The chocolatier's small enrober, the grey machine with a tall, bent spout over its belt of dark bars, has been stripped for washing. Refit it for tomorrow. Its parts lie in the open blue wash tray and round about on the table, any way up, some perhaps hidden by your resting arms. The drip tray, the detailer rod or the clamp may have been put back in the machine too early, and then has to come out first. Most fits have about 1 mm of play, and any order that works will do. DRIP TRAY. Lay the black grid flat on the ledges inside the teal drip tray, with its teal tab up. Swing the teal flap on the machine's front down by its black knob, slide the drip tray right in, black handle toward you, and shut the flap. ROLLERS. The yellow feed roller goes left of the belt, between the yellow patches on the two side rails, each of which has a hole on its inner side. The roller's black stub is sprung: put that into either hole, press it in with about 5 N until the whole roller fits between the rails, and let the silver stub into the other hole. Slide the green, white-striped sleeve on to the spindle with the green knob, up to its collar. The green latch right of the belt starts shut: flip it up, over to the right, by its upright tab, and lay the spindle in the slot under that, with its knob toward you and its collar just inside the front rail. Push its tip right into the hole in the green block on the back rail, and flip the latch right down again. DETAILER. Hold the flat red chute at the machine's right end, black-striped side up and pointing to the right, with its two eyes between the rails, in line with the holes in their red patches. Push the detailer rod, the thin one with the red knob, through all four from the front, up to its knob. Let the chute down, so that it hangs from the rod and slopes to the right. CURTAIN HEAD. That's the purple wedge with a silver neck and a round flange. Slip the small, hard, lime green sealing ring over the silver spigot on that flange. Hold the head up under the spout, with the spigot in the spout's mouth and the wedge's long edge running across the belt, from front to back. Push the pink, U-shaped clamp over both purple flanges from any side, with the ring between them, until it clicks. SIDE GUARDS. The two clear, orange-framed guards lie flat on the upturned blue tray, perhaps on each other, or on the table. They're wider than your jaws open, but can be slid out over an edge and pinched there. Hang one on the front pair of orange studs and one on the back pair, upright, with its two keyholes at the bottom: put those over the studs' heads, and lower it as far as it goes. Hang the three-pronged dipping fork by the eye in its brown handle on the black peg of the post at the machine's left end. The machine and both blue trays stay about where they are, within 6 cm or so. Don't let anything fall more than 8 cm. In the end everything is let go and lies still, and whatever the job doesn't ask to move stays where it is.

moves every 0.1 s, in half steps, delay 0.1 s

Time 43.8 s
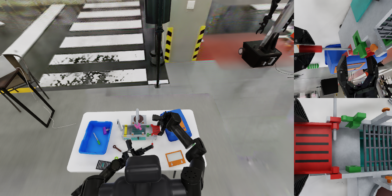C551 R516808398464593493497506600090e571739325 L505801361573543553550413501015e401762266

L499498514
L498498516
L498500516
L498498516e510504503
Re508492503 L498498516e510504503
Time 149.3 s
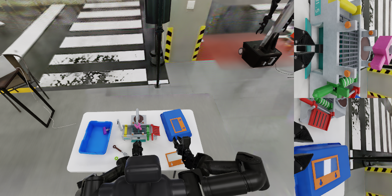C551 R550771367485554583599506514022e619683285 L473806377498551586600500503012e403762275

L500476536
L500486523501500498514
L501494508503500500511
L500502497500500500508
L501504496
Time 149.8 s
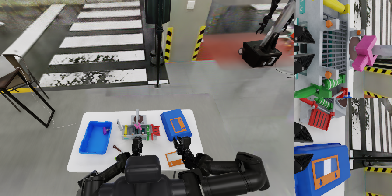C551 R550771367485554583599506514022e619683285 L473803381498550587600499503022e404762277

L501504496
L501504496
L501504496
L501524486
L500544474
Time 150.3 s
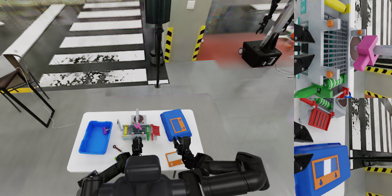C551 R550771367485554583599506514022e619683285 L473806379498550587600499503022e404763277

L501556483
L500550500
L498526519
L497510526
L502486501
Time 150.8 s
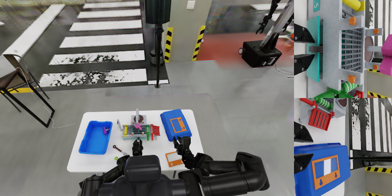C551 R550771367485554583599506514022e619683285 L473814380498551586600499503022e405764274

L500478474
L503480464
L501492476e498502480
L501492483e501504483
L499490482
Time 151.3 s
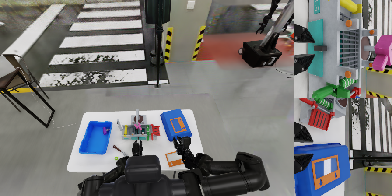C551 R550771367485554583599506514022e619683285 L473810375498550586600499503022e404763272

L501490483
L498492486
L501494486
L501494486
L501494486
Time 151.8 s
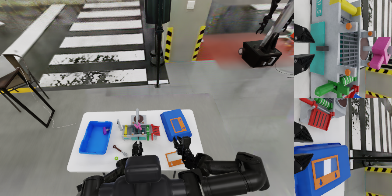C551 R550771367485554583599506514022e619683285 L473807371498550586600499503022e403763270

L500496487
L501498493
hold
hold
hold
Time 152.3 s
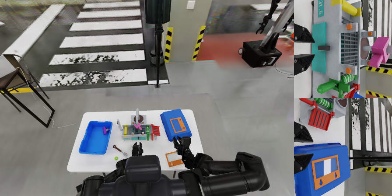C551 R550771367485554583599506514022e619683285 L473806370498550586600499503022e401762269

L470490496496496499500
L443480495492494497500
L430472498494494498500
L456482498
L455488502494496498506
L440488501491494495506
